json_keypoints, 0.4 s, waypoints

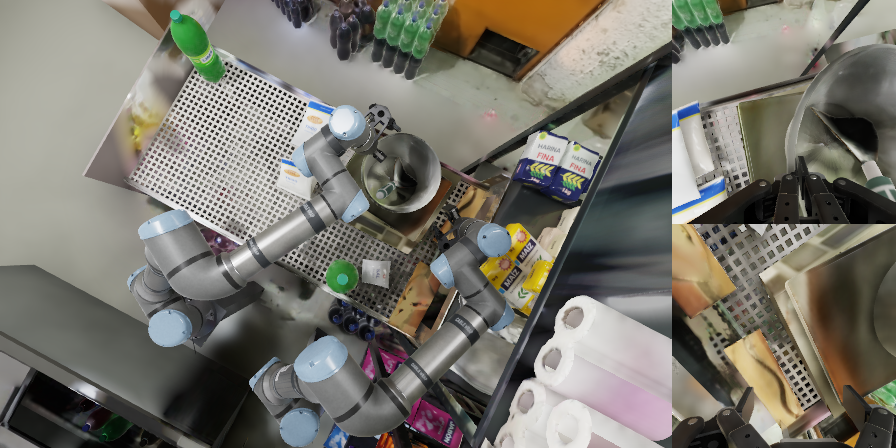R 780 -283 212, 16 12 -98, 40 90 18, 87. L 811 55 279, 23 -20 -95, -17 -97 17, 5. Camera 493 -39 1333, 6 5 -100, 58 -81 -1
{"right": {"points": [760.5, -297.3, 329.4, 758.8, -331.0, 202.4, 801.8, -234.6, 221.5]}, "left": {"points": [784.1, 79.1, 392.9, 809.0, 42.5, 280.6, 813.3, 67.0, 276.4]}}

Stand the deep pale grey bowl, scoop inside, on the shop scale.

{"right": {"points": [760.5, -297.2, 329.3, 758.8, -331.0, 202.2, 802.0, -234.3, 221.4]}, "left": {"points": [783.7, 79.4, 376.5, 809.1, 43.4, 264.3, 813.2, 66.3, 260.3]}}
